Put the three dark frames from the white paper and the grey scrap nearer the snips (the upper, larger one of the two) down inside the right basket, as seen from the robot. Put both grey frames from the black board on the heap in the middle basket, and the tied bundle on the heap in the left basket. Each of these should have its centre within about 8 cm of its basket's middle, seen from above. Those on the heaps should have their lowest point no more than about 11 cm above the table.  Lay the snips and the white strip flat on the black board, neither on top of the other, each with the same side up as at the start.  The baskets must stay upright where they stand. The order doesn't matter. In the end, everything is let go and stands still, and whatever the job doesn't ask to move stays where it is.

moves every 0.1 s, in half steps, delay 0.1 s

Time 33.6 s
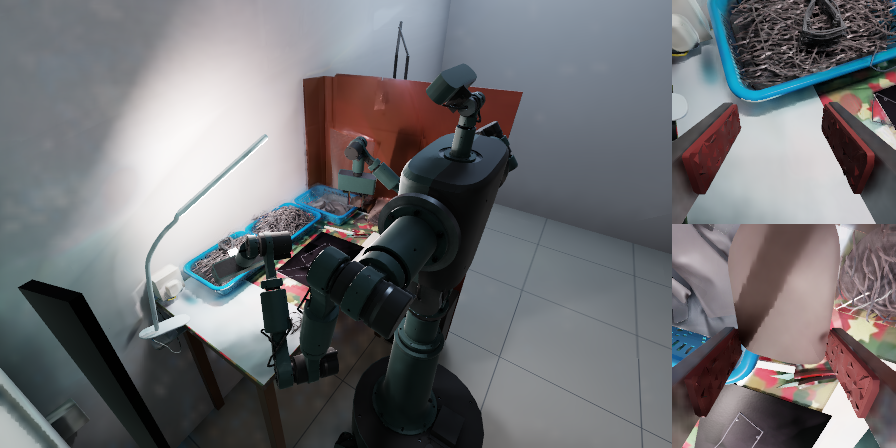C534 R519684556497599512596506474048e569656514 L423673437462576552580500560046e475672356

R436518564504522505490e474462539
R439518562501522504490e474458539
R445520557501524504490e476456538
R452520553499524506490e479458533
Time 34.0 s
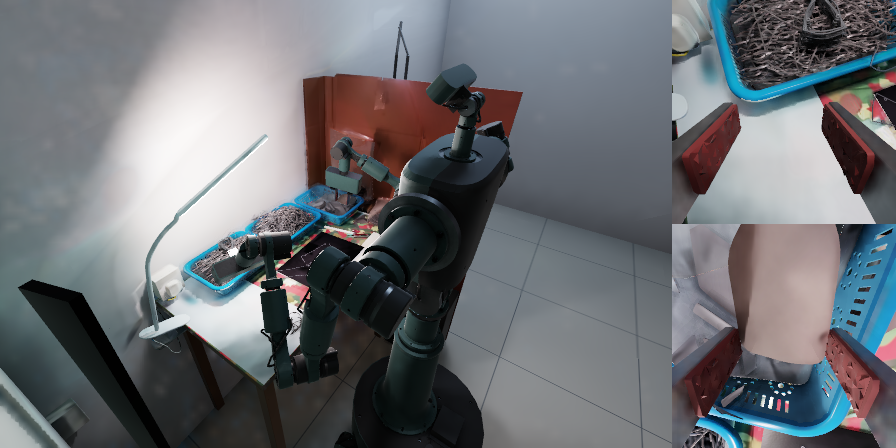C534 R505689570496599514590510457048e564648522 L423673437462576552580500560046e475672356

R457518546498520507490e481458531
R461514538498518507490e484460529
R470514530499518506490e488466524
R477510522498514504490e490472517
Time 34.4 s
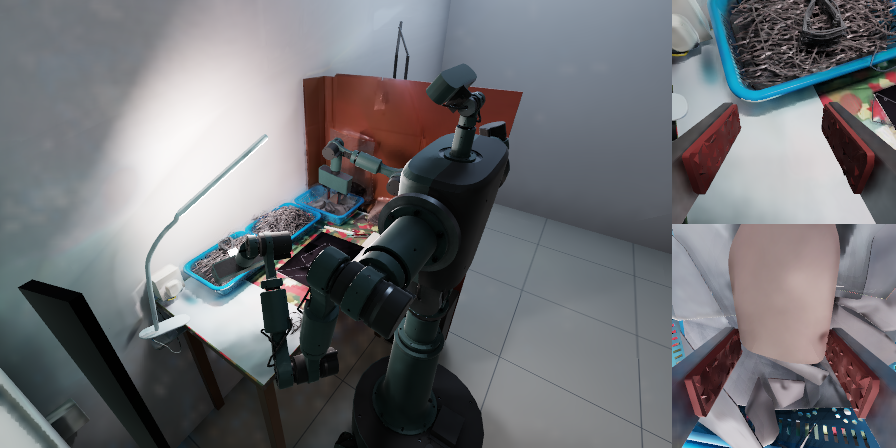C534 R496693579493599513581513443048e560639529 L423673437462576552580500560046e475672356

R485508516498510504490e492476513
R490504510500506503490e496488508
R497500502e498494504
hold
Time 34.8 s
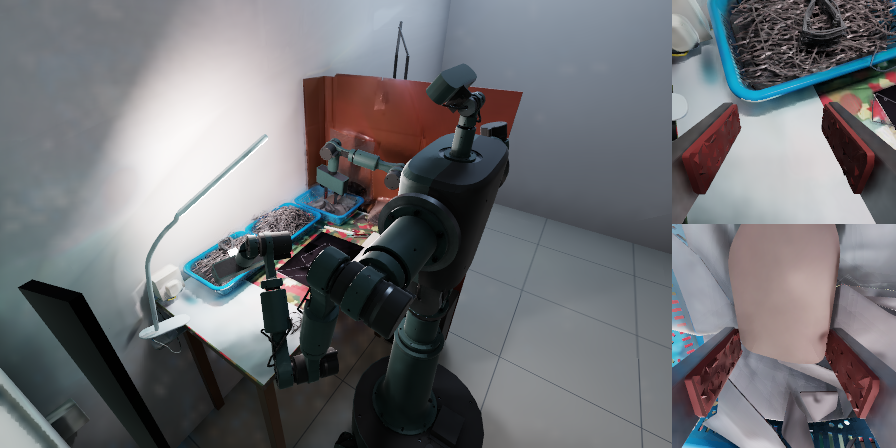C534 R493694582492599513577515438048e558635531 L423673437462576552580500560046e475672356

hold
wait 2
R500508500
R500516500
R500514500
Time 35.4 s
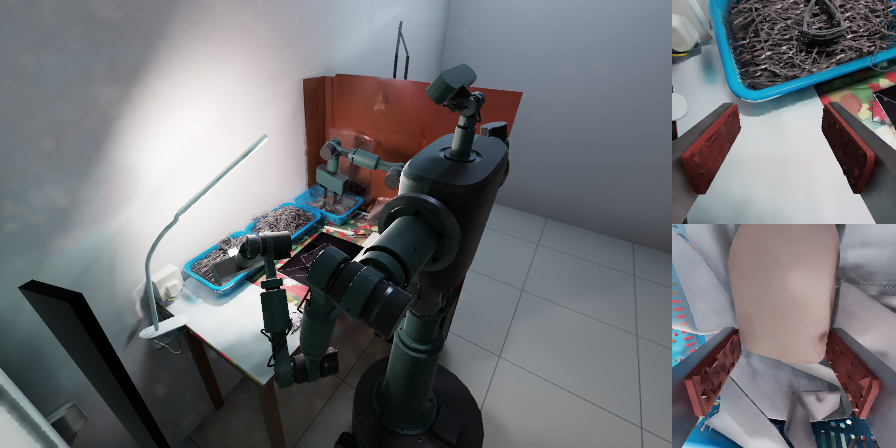C534 R492695582491599513577515438048e558635532 L423673437462576552580500560046e475672356

R500510500
R500510500
R500506500500500500514
R500502500500500500513
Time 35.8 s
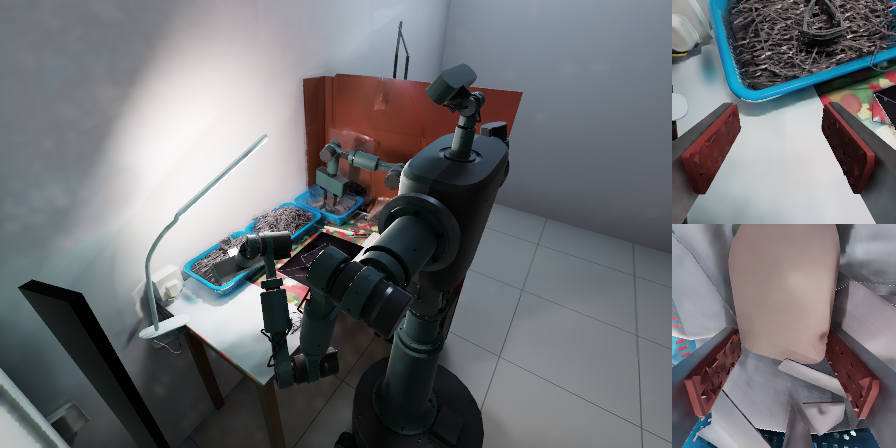C534 R492697582491599513577515438050e559636532 L423673437462576552580500560046e475672356

R500502500500500500508
hold
hold
hold
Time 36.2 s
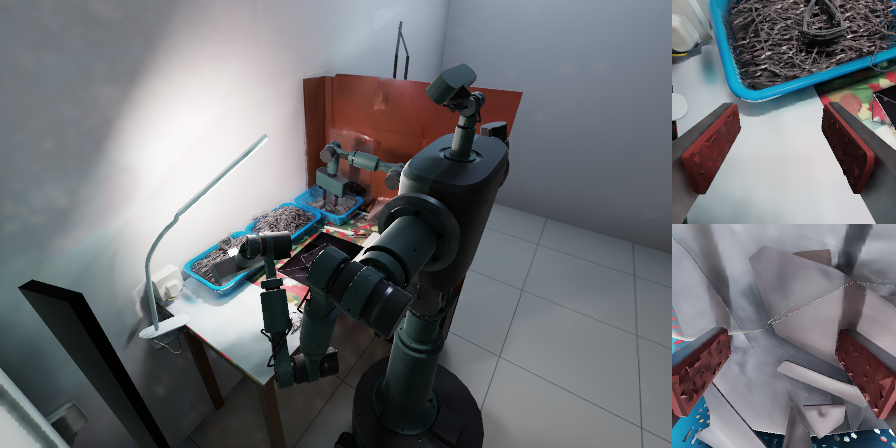C534 R492697582491599513577515438060e559636532 L423673437462576552580500560046e475672356

R500488500
R502478499
R502474499500500500460
R499474498500500500460
R500482500500500500470
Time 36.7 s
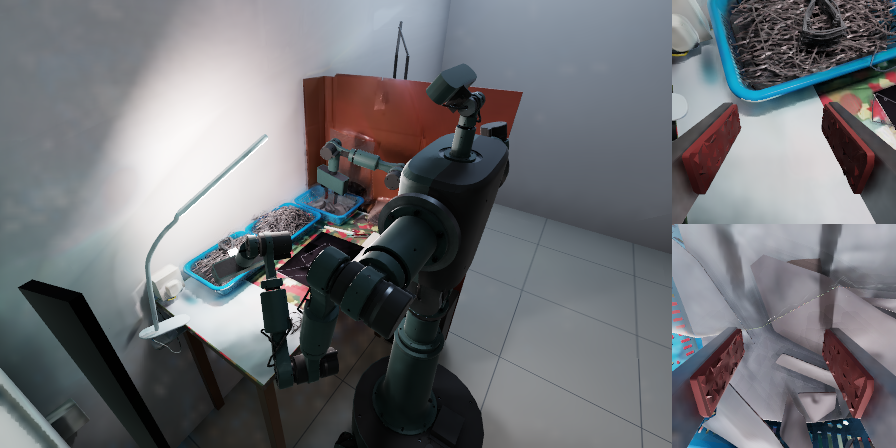C534 R493694582492599513577514438036e559635532 L423673437462576552580500560046e475672356

R500494500500500500488e507498510
R500498500500500500495e506500508
hold
hold
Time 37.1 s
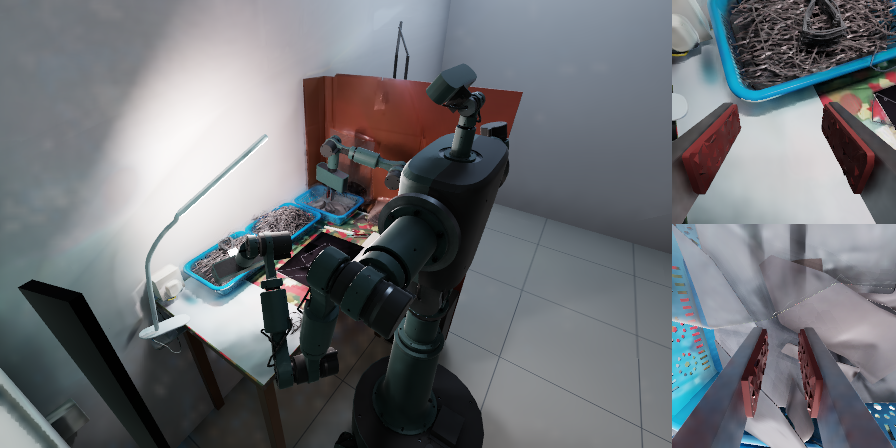C534 R493691582492599513577515438017e559634533 L423673437462576552580500560046e475672356

hold
hold
R486488453497500500500e489502478
R461460352492504496500e471506430
R454436281490506493500e462504394
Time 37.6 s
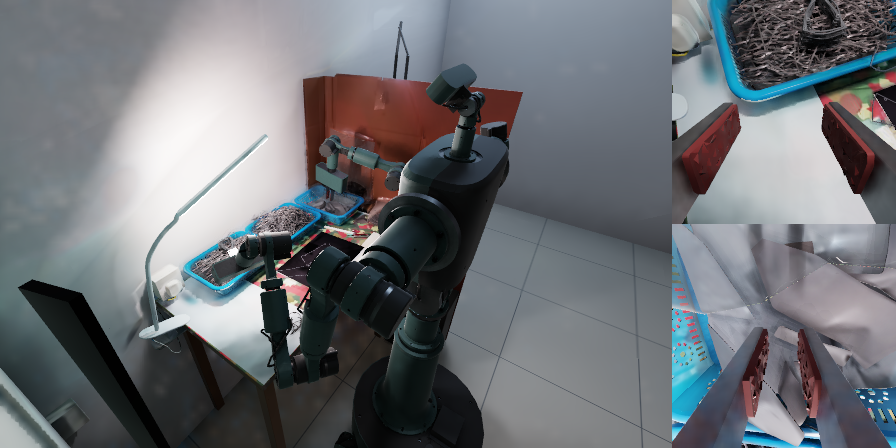C534 R491689574493599511576513436016e557635529 L423673437462576552580500560046e475672356

R472444322492502496500e474502413
R492476424e492502461
R499498486
hold
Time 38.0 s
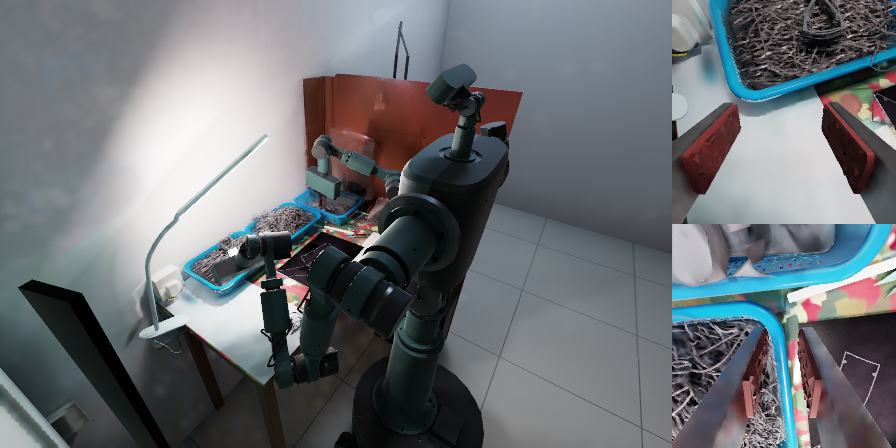C534 R486680545495600507575508435016e552636514 L423673437462576552580500560046e475672356

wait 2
R485528459499502498500e496502478
R462586360494506495500e491508427
R458622283488506494500e491510390
R476596314491502494500e498506410
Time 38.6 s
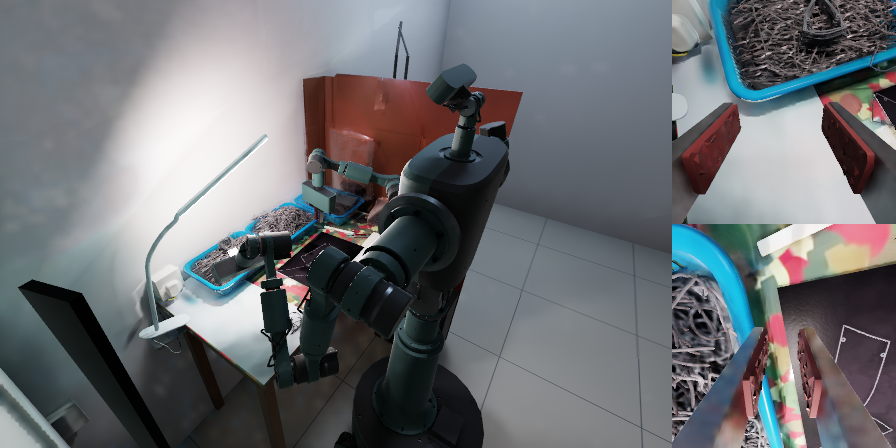C534 R480693526497600504572505431016e552636506 L423673437462576552580500560046e475672356

R494540418e499500461
R501506487
hold
hold
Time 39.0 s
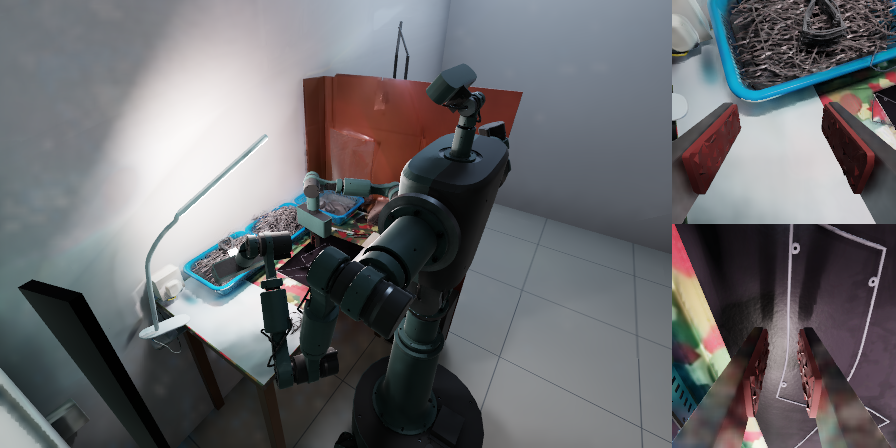C534 R479701508499600501572501431016e551637496 L423673437462576552580500560046e475672356

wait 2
R500502500
R503504500
R504504502
R504504502
R503506500
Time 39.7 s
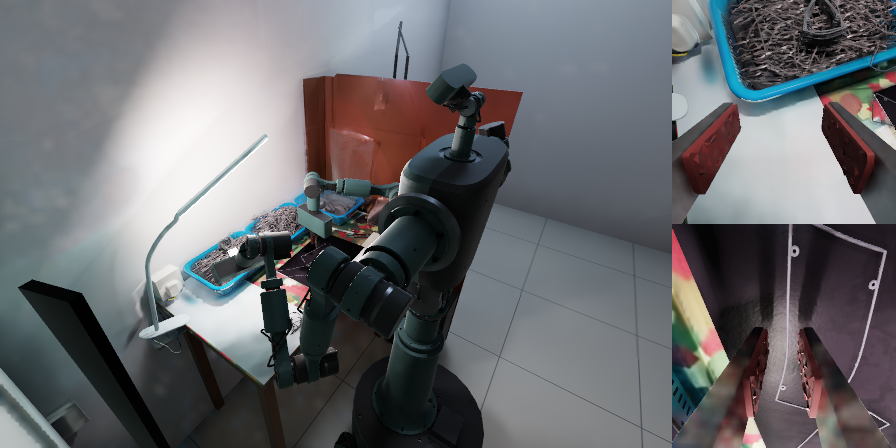C534 R479702508499600501572501431016e552638496 L423673437462576552580500560046e475672356

R503506500
R504506502
R503506500
R503504500
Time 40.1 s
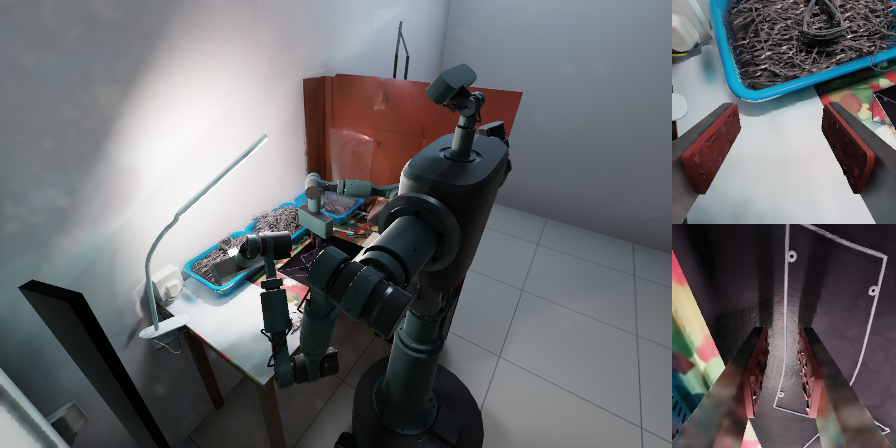C534 R480703509500600501572501431016e553639496 L423673437462576552580500560046e475672356

R504504502
R504506502
R503506500
hold
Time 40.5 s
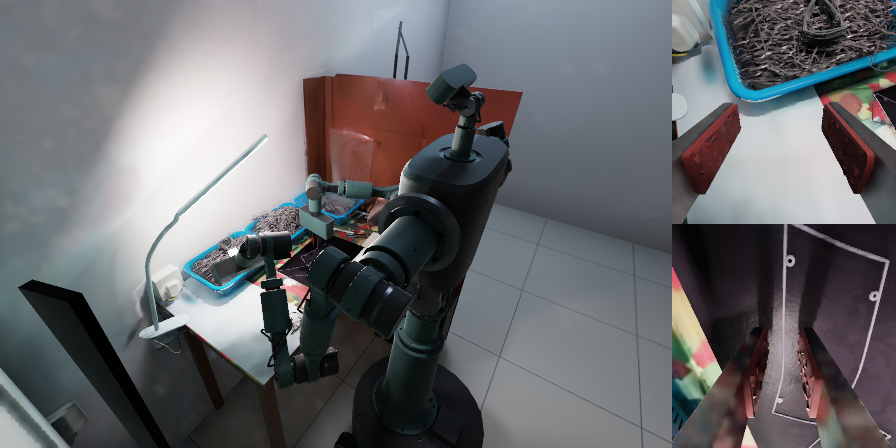C534 R481704509499600501572501431016e553640496 L423673437462576552580500560046e475672356

hold
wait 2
R500508500
R497516500
R498512501
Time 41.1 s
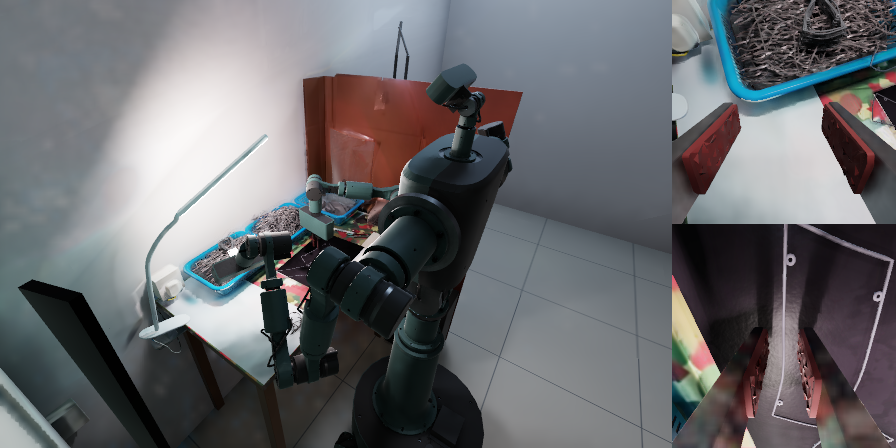C534 R480705509499600501572501431016e553640496 L423673437462576552580500560046e475672356

R500506500
R500506500
R498506501
R500506500
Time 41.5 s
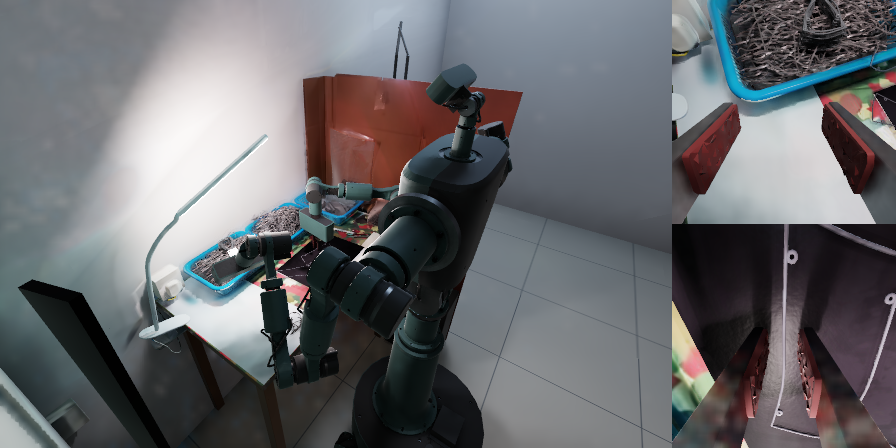C534 R480707509499600501573501431016e553640496 L423673437462576552580500560046e475672356

R500504500
R500504500
R500502500500500500484
R500502500500500500484
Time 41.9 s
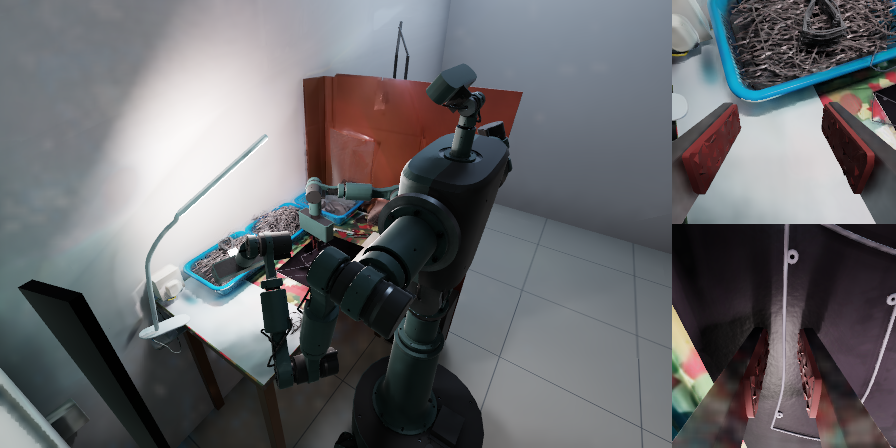C534 R480707509499600501573501431009e553640496 L423673437462576552580500560046e475672356

hold
hold
hold
hold
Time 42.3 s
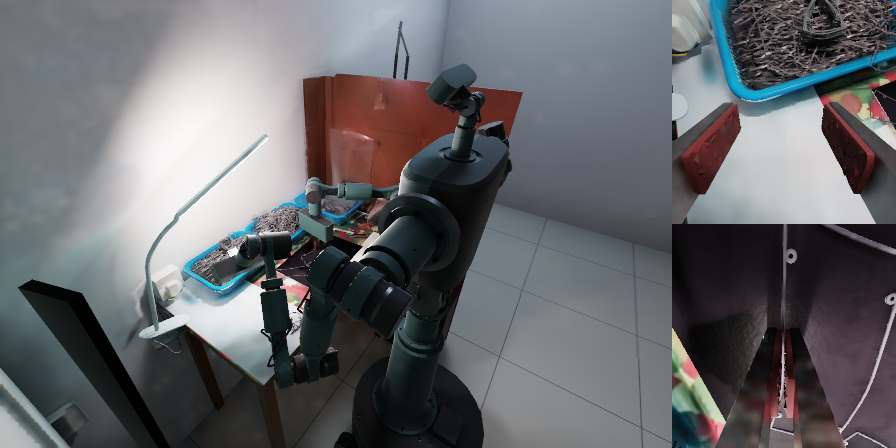C534 R480707509499600501573501431001e553640496 L423673437462576552580500560046e475672356

R500490500
R500480500
R497476502
R494476505
R492474506
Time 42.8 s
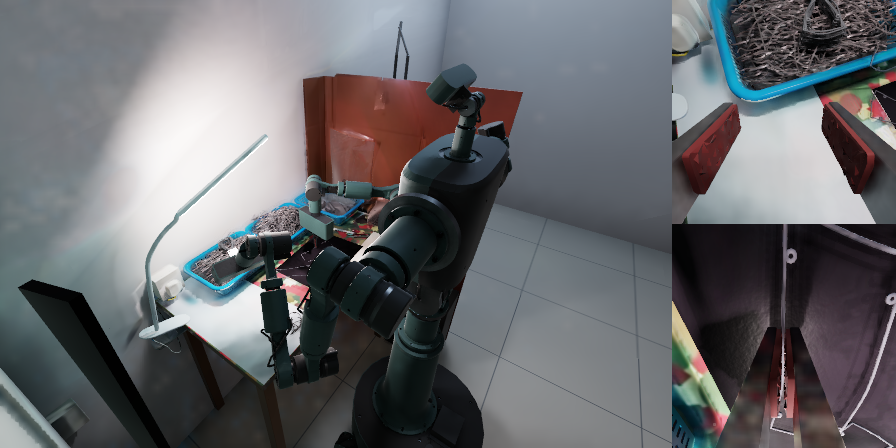C534 R480704510500600501572501431001e553639496 L423673437462576552580500560046e475672356

R494480505
R497492502
hold
hold
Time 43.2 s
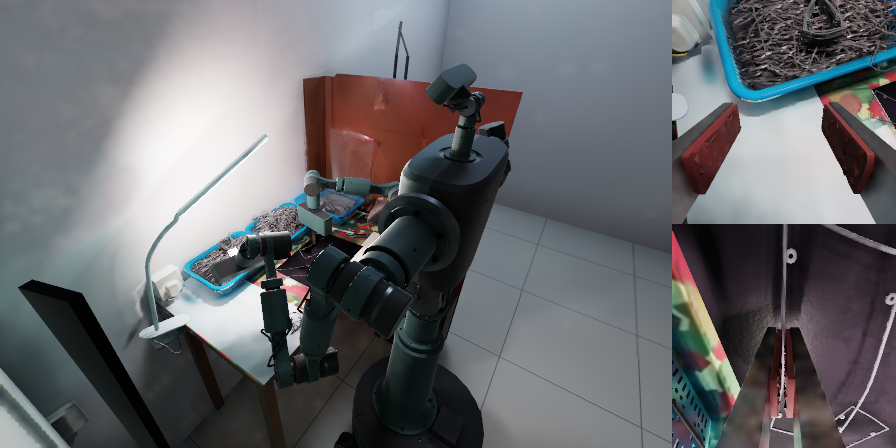C534 R479701511499600501572501431001e552637497 L423673437462576552580500560046e475672356

hold
R488482511500504507500e502504503
R465444533501510522500e507510512
R453418547502514530500e507512517
R466432538503512525499e508510514
R487472517501504512499e505506506
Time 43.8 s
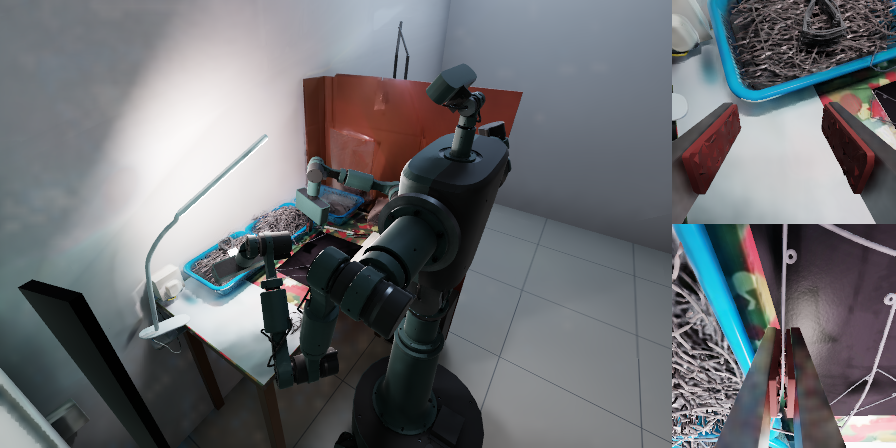C534 R472688517483599503566513426001e552638499 L423673437462576552580500560046e475672356

R500496503
hold
hold
hold
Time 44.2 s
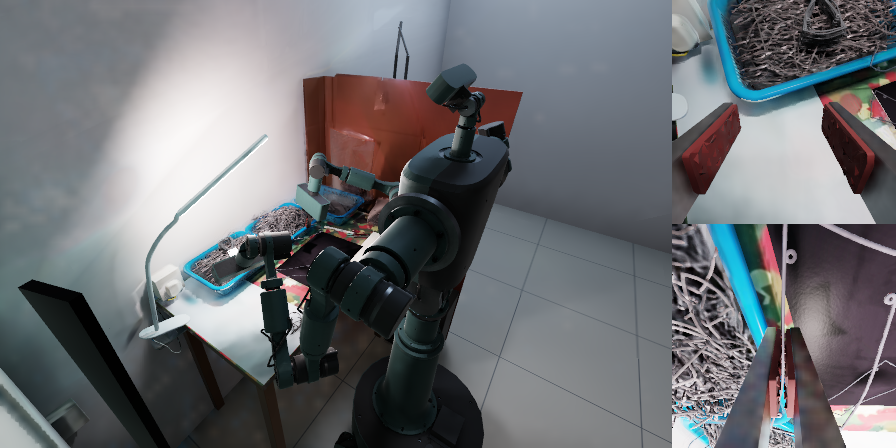C534 R471686518480598503565515426001e553639501 L423673437462576552580500560046e475672356

R483496515502504506499e498496507
R447484549503512520499e497492522
R412466586503518538499e494486539
R400448608503520545499e496484545
R416442601502518540499e495482541
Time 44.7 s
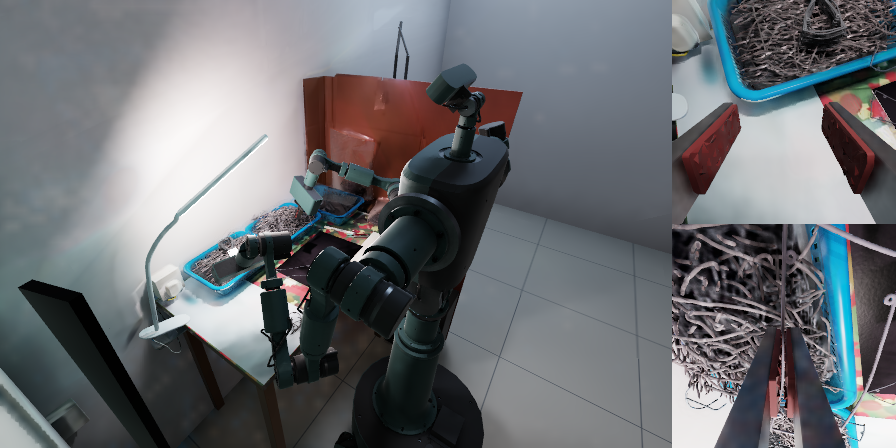C534 R457681531462592507553528420001e552638505 L423673437462576552580500560046e475672356

R446456569503512528499e497488527
R481484529503506510499e500496510
R498498504
hold
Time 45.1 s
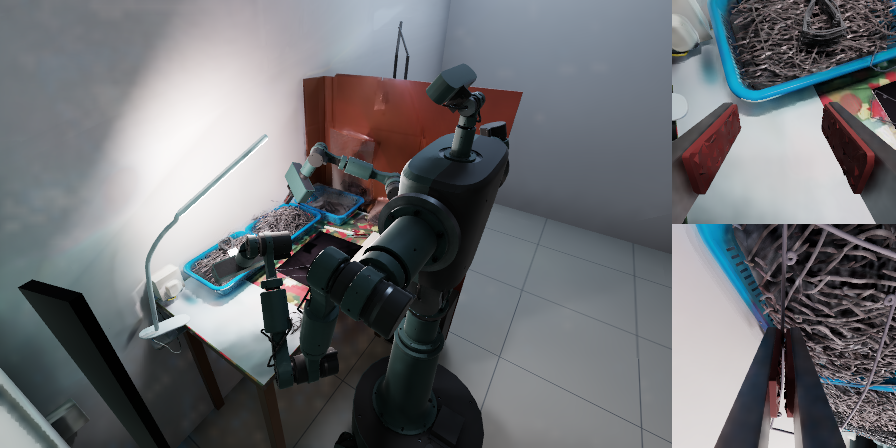C534 R448674543448584512541538417001e552636511 L423673437462576552580500560046e475672356

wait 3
R501508502
R500514500
R500512500
R500510500
R500512500
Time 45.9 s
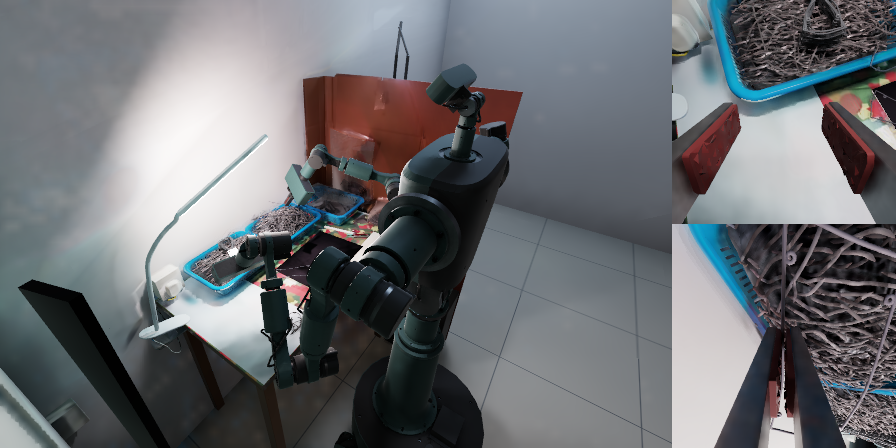C534 R448676543448584512541538417001e552636510 L423673437462576552580500560046e475672356

R500508500500500500515
R500502500500500500515
R500500500500500500507
hold
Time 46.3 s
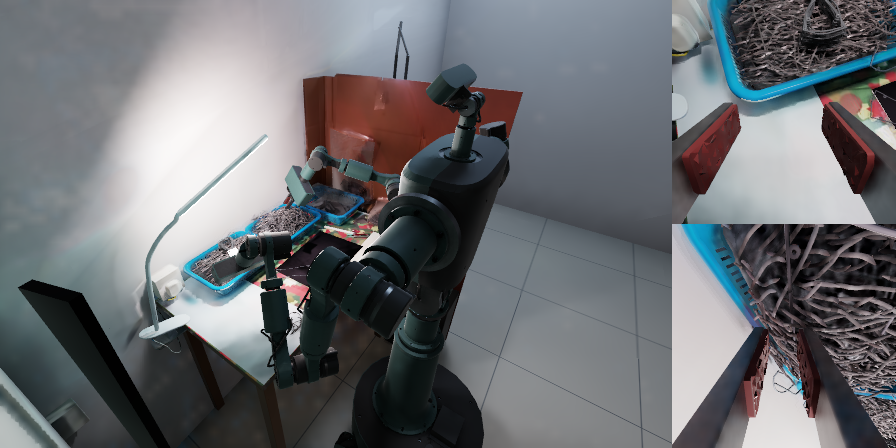C534 R448677543448584512541538417015e552637510 L423673437462576552580500560046e475672356

hold
hold
R503488500
R504478499
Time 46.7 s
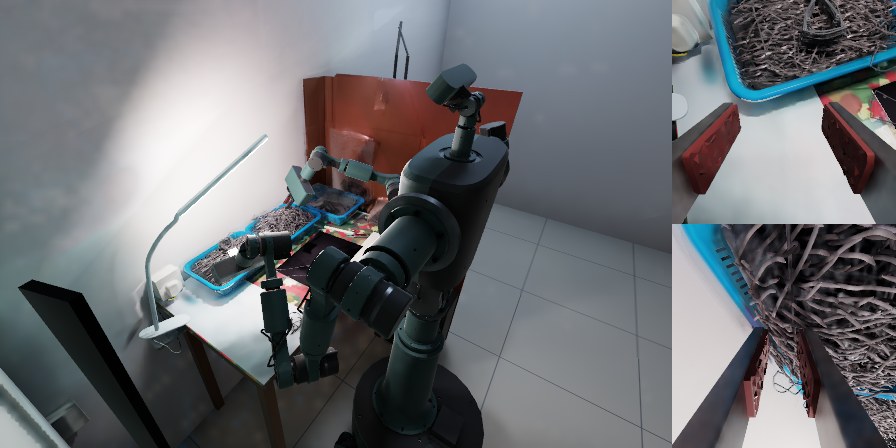C534 R448677543448584512542537417015e552637510 L423673437462576552580500560046e475672356

R504474499
R506474498e502498513
R504482499e503498515
R501492502
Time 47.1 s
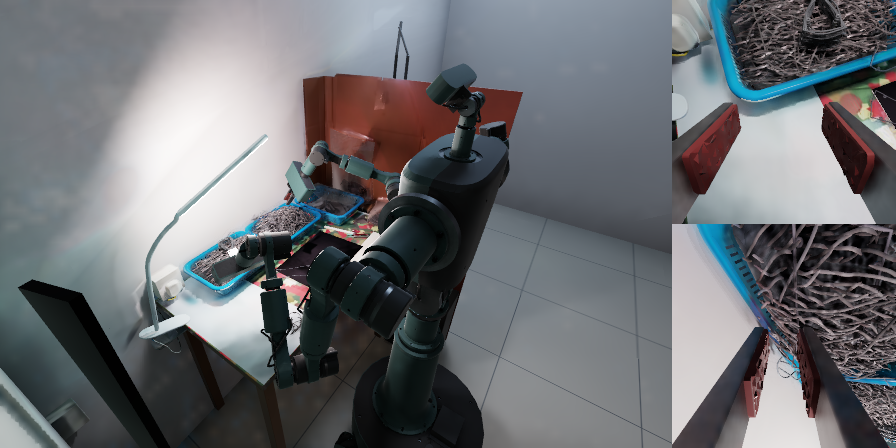C534 R449672542447584512541538417015e552636511 L423673437462576552580500560046e475672356

hold
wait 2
R502514472494500499500e503510488
R506542404484506499500e514534455
R518566328472512498500e528556420
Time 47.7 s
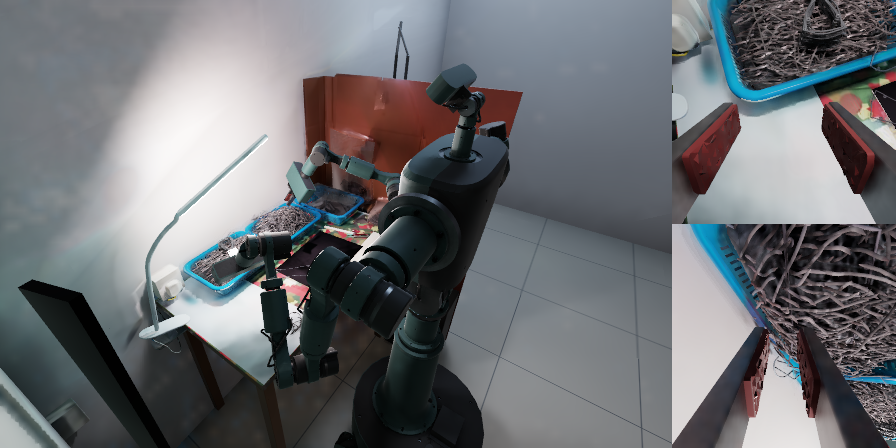C534 R449674538448585510540535415015e553638509 L423673437462576552580500560046e475672356

R530568290464512499500e538562400
R533550305464510499500e540548406
R526526370476506498500e527526438
R512510449492502499500e511510475
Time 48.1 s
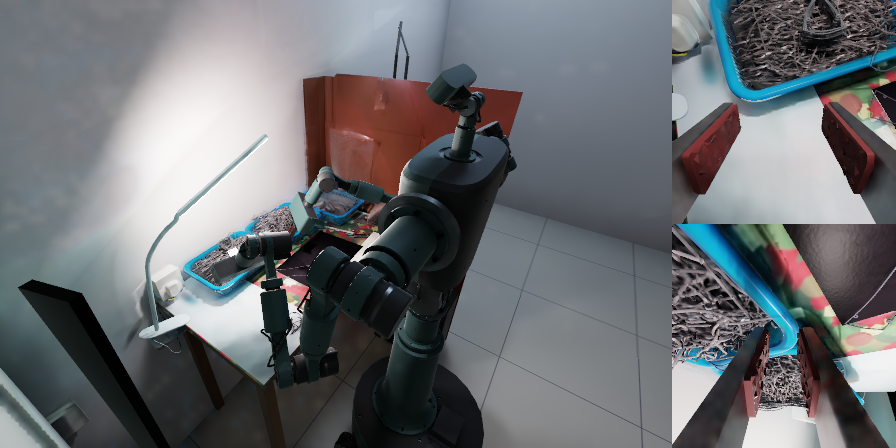C534 R455686498449586493533512406015e560648492 L423673437462576552580500560046e475672356

R501502492
hold
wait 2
R504530468493504500500e511510485
R513584406477508499500e533526454
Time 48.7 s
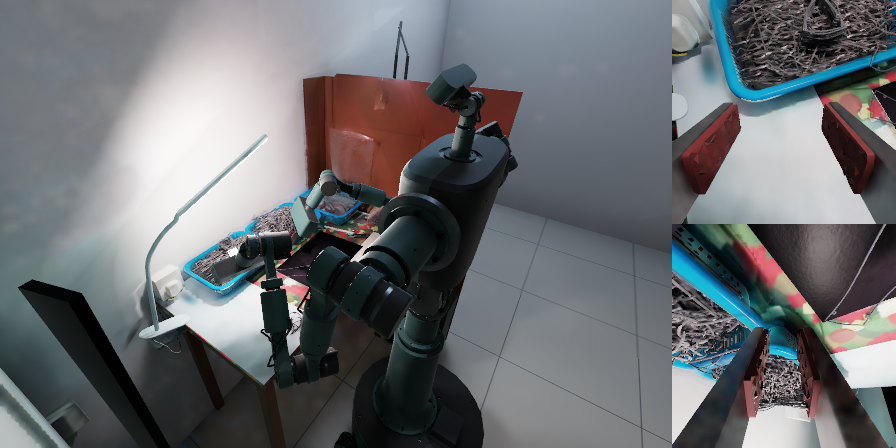C534 R456687493449585492531509405015e562650488 L423673437462576552580500560046e475672356

R518590393476508498500e537526448
R511542447489504498500e517512475
R502508489
hold
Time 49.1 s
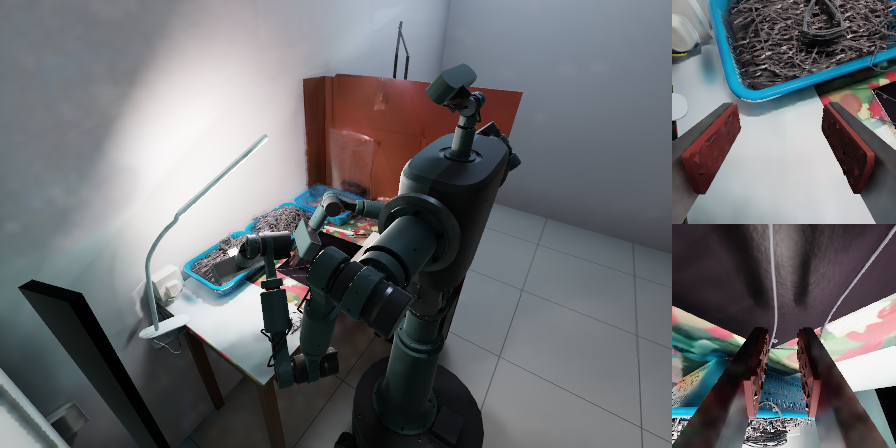C534 R458700478449585483527497404015e567654481 L423673437462576552580500560046e475672356

hold
hold
R500506503e500500503
R498518507e499502506
R498520504e499502506
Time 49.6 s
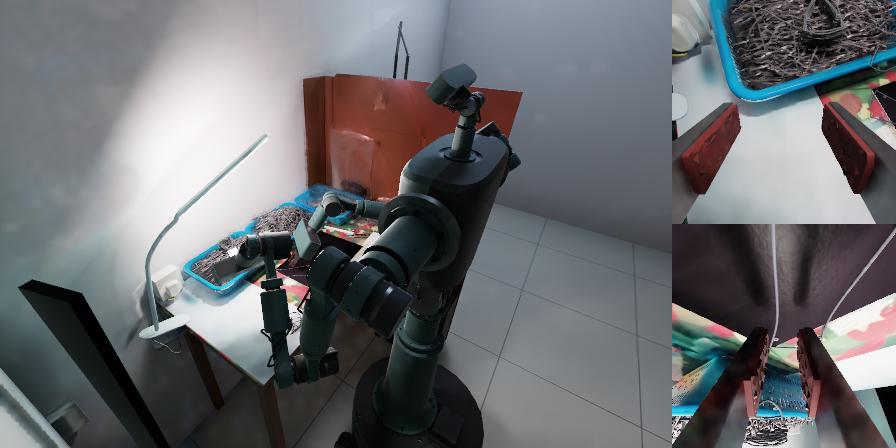C534 R458701479449584483527498404015e567654481 L423673437462576552580500560046e475672356

R500510503e500500503
hold
hold
hold
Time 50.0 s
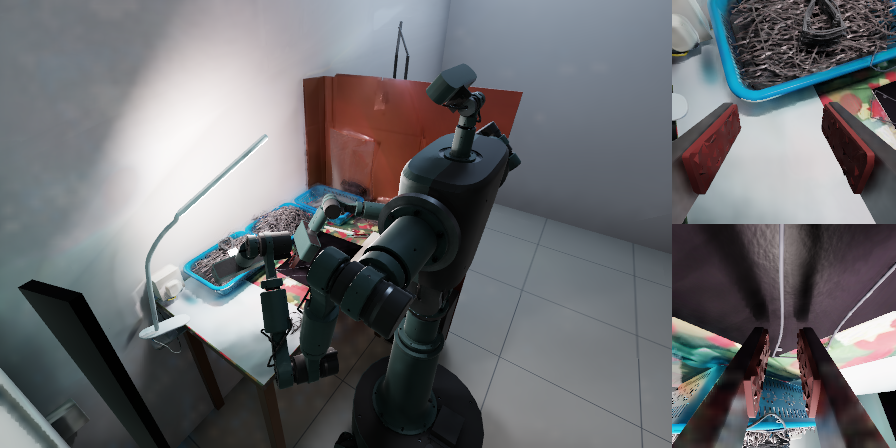C534 R458703479449584483527497404015e567654482 L423673437462576552580500560046e475672356

hold
R506506501
R511514505
R508512504500498500500
R503508500
R500506500
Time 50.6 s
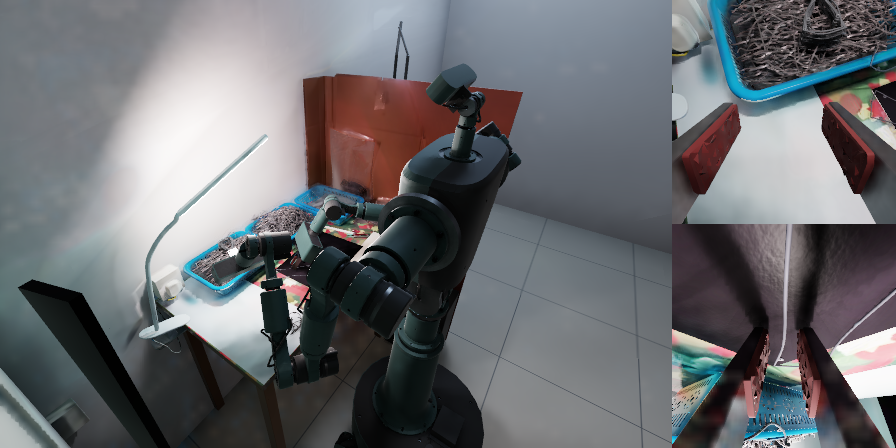C534 R459705480449584483528498404015e568655482 L423673437462576552580500560046e475672356

R500506500
R501506502
R500504500
R500504500
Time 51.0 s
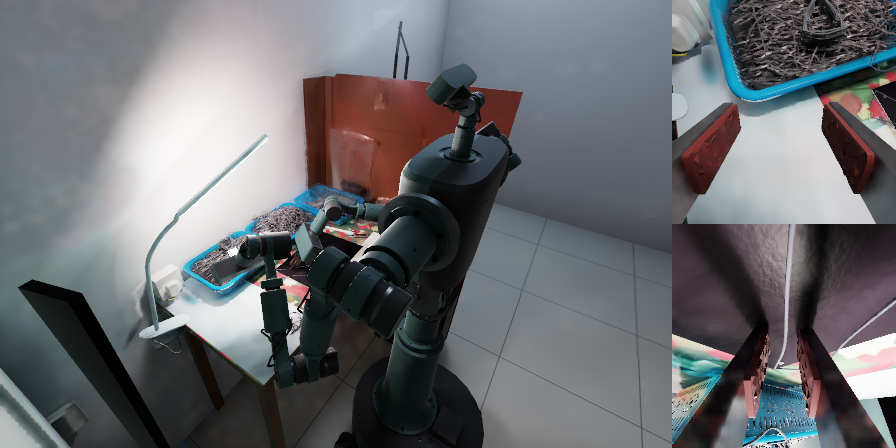C534 R459706480449584483528498404015e568656482 L423673437462576552580500560046e475672356

R500502500500500500484
R500500500500500500484
hold
hold
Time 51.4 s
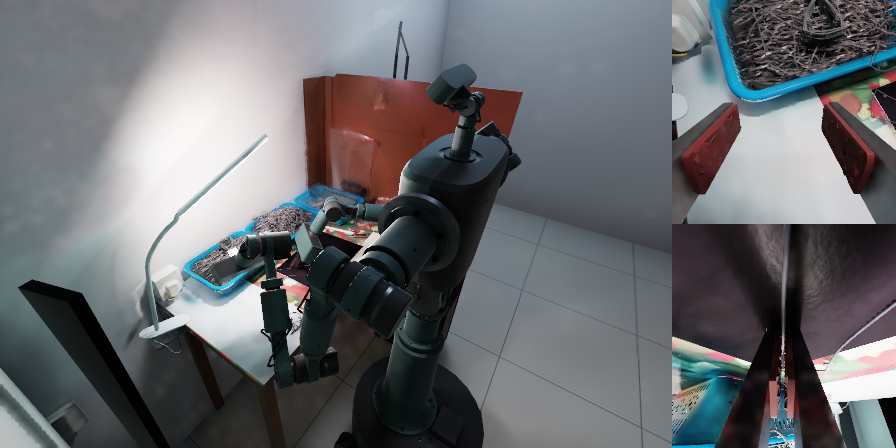C534 R459706480449584483528498404001e568656482 L423673437462576552580500560046e475672356

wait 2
R500490500
R500480500
R504476502
R508476504
R508474504
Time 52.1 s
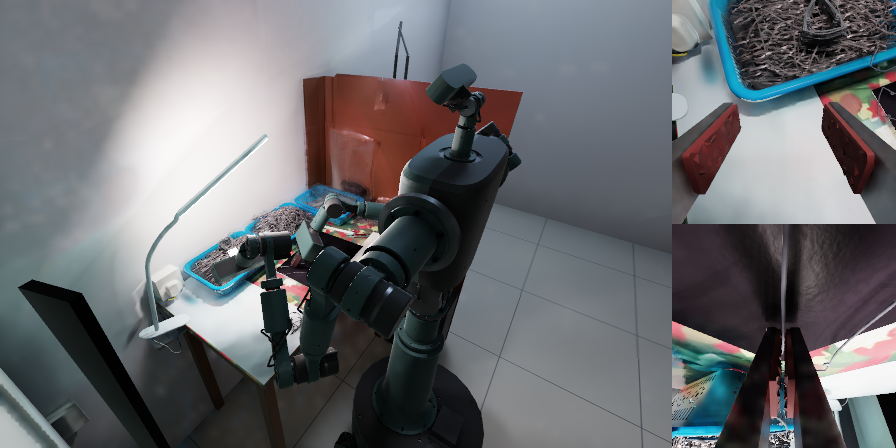C534 R460703481449584483528498404001e568655482 L423673437462576552580500560046e475672356

R506480501
R503492500
hold
hold
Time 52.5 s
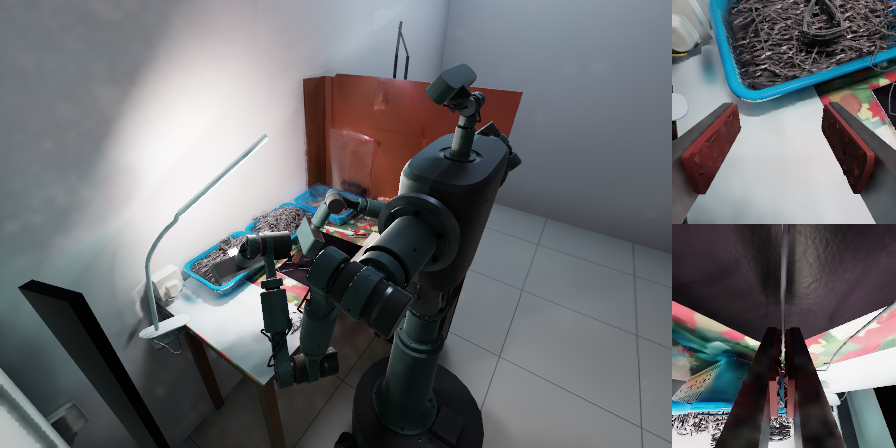C534 R461699481449584483528497404001e569656481 L423673437462576552580500560046e475672356

hold
R502490499e500500497
R511460492501506502499e506502491
R524426482502514503499e514506485
R537408473502516503499e515506479
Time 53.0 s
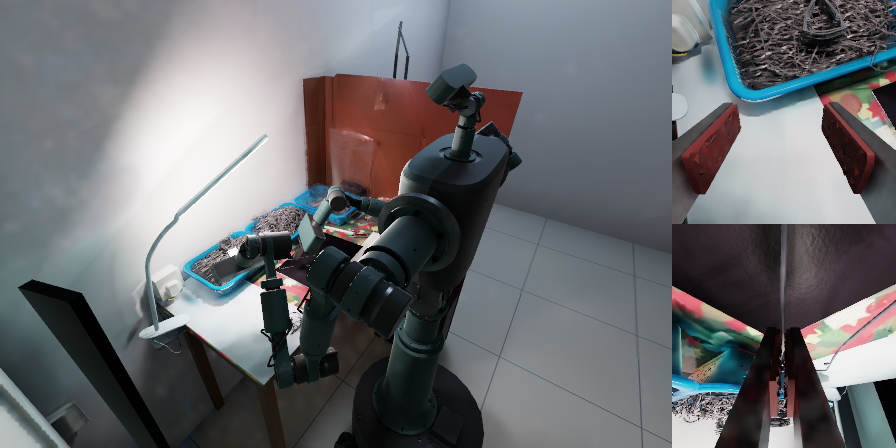C534 R463693480448584486524498403001e570656480 L423673437462576552580500560046e475672356

R544406468501514504499e515504479
R542420469498512504499e513504481
R527450480498508504499e508502487
R511482492e504502495
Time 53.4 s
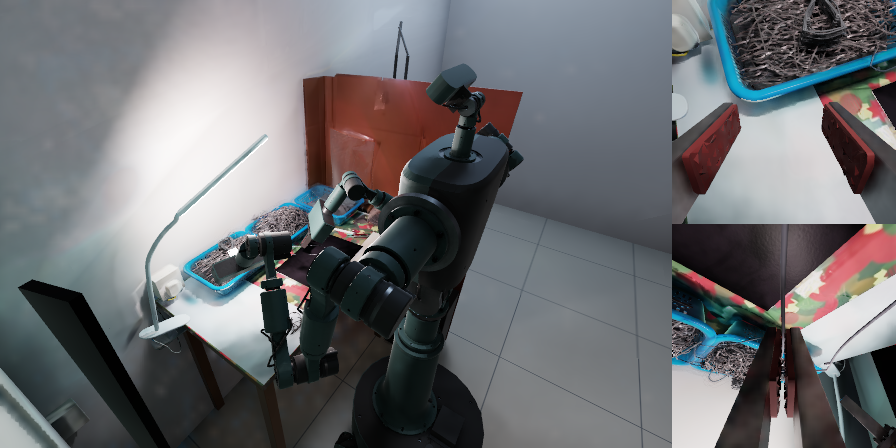C534 R471675474444582491514498401001e572657476 L423673437462576552580500560046e475672356

R502496496
hold
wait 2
R491506519500504500499e494500509
R465518568503512500499e482496533
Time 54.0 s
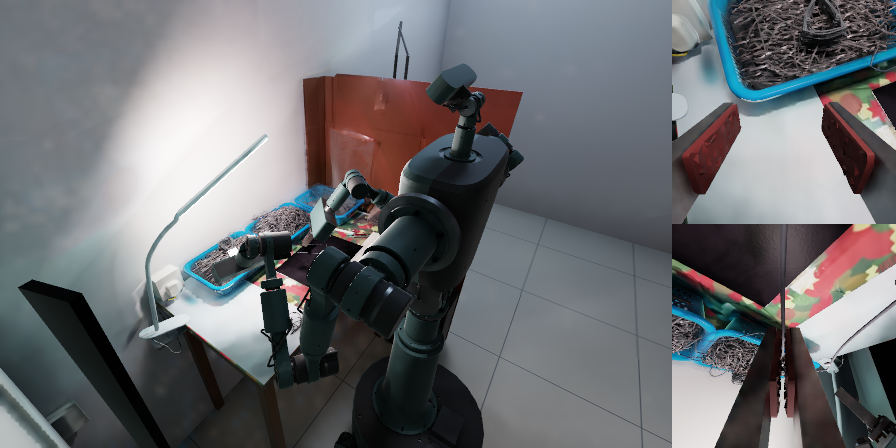C534 R472674473443582491513498401001e572657477 L423673437462576552580500560046e475672356

R439530626504520502499e468490561
R423528673504526505499e457482581
R420516699502532506499e453470591
R425502703499532508499e452460594
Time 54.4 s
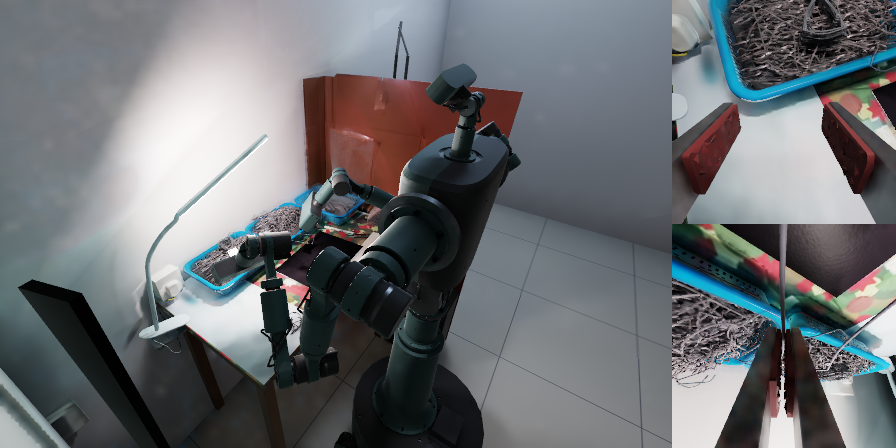C534 R458679502441581502497500400001e566654489 L423673437462576552580500560046e475672356

R438488684497528512499e460458584
R456480643498522511499e471462566
R475482585498514507499e482474540
R491492531e493490515
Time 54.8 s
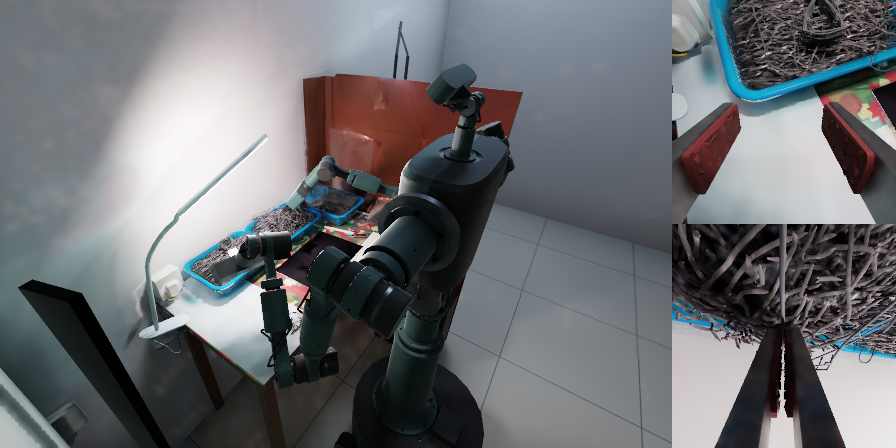C534 R447678538437577513478498403001e558647505 L423673437462576552580500560046e475672356

R499498506
hold
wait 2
R499508498
R500514500
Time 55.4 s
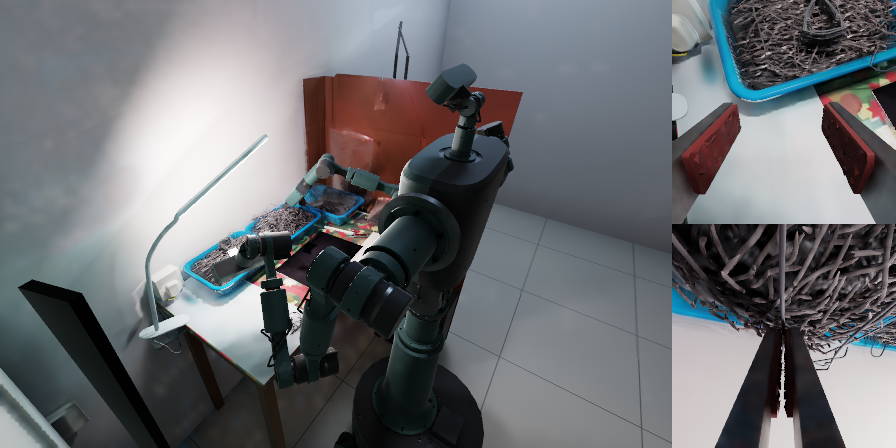C534 R446677540436576513476497403001e558646507 L423673437462576552580500560046e475672356

R500512500
R500510500
R500512500
R500508500500500500515
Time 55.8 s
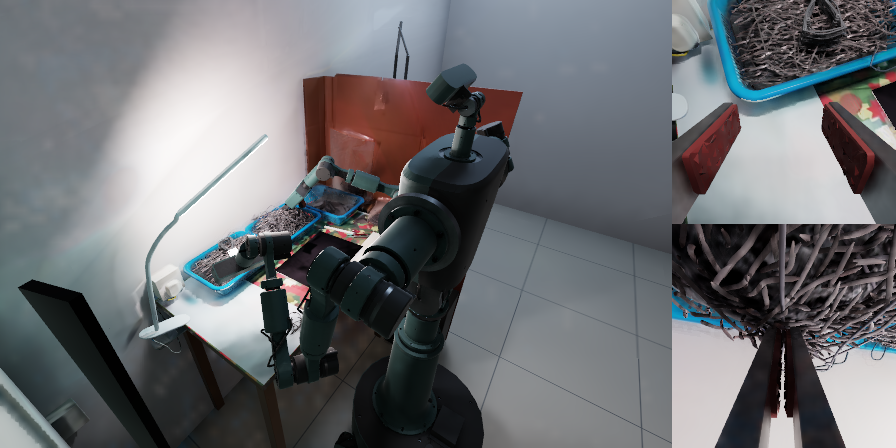C534 R445679540436576513477497403001e558646506 L423673437462576552580500560046e475672356

R500502500500500500515
R500500500500500500507
hold
hold
